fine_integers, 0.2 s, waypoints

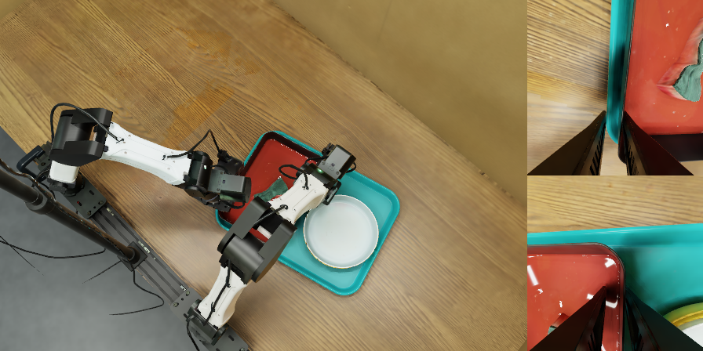R 439 -181 19, 26 23 -94, 25 -95 -16, 22. L 242 -49 35, 19 -4 -98, 32 -94 10, 22. Camera 67 -370 1301, 22 22 -95, 70 -71 0
43868,-18070,1916,-28908,-3358,-4220,2156,24157,-4860,3513,30147,5141,2749,2184

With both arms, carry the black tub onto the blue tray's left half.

43493,-18617,6480,-28903,-3496,-4196,2156,23549,-5125,8197,30116,4766,2610,2188
